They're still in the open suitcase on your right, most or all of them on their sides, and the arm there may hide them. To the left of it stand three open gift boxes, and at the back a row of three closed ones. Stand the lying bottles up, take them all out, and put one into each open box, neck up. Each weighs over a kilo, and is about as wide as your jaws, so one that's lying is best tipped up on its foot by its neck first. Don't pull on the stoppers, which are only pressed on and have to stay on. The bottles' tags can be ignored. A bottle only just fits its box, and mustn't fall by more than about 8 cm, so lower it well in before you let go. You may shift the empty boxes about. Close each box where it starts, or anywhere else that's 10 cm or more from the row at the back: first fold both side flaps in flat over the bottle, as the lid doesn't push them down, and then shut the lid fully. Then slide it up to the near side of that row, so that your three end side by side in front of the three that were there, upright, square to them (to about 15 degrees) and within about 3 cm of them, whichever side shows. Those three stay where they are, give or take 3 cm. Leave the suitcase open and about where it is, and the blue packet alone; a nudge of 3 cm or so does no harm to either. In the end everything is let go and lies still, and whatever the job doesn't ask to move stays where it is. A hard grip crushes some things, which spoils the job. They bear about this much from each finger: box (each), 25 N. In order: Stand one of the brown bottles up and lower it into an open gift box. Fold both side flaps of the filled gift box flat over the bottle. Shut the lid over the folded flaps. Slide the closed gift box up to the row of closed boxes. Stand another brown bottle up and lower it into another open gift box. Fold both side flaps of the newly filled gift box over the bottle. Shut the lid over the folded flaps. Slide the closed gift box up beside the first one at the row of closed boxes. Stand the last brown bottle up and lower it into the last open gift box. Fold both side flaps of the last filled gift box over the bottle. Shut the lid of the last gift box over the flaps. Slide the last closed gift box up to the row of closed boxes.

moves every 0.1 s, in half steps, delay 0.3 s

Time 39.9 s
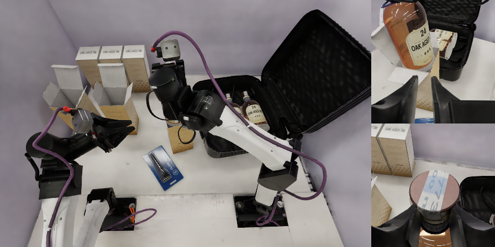C558 R487606365487520597599494515033 L461614328586490550551503414018

R509478493505500505490
R509478493505500505490
R509478495505500505490
R509478495503500506490
R509480495503500506490
R508482497
R504488498
R500494500
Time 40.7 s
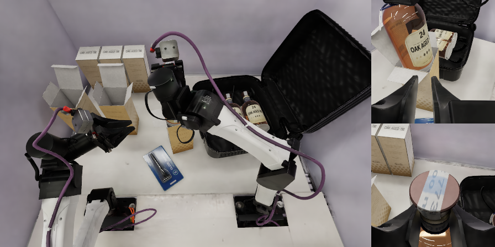C558 R487606365487520597599494515033 L461614328586490550551503414018

R496500502
R494504503
R494502503
R494502503
R494502503
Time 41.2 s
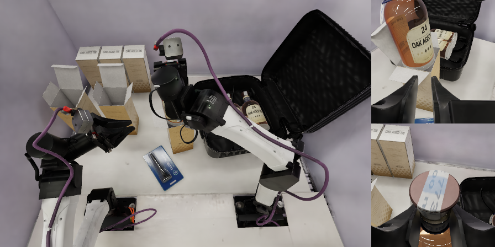C558 R489604364486519597599496515033 L461614328586490550551503414018

R494502503
R494502503
R494502503
R494502503
R492490503507502511490 L495508507496494502482
R491478505513502521490 L490514513493490507482
R494490503515504522490 L477530527485478512490
R501504496513504521490 L467540539480468517500
R513508488512502517490 L460548548476462519500
R522504481512504517490 L457558554473458522500
R523496479514504518490 L457564554471458524500
